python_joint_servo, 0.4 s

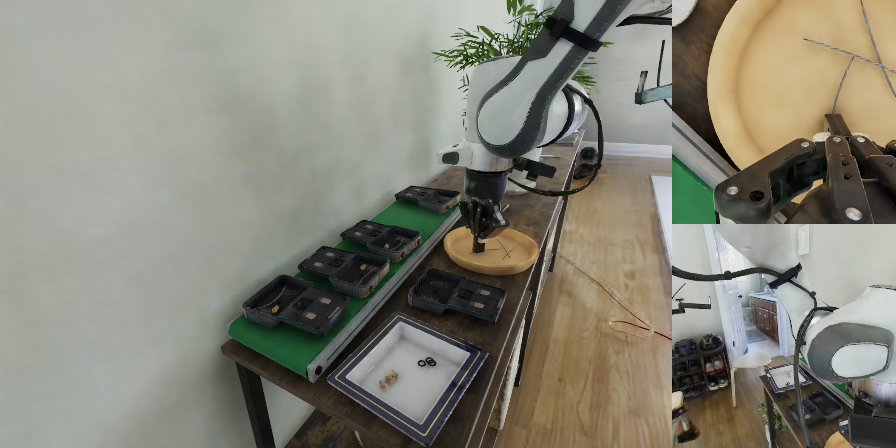R joints -27 30 4 -119 -5 151 -70, 539 -220 20, 0 0 -100, -77 64 0, 1. Camera 380 463 390, 55 -73 -42, -82 -57 -7
arm.servo_j([-0.465, 0.531, 0.073, -2.079, -0.083, 2.629, -1.226])
arm.gripper.move(0.001)

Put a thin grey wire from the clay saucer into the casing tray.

arm.servo_j([-0.466, 0.436, 0.077, -2.094, -0.076, 2.544, -1.228])
arm.gripper.move(0.000)
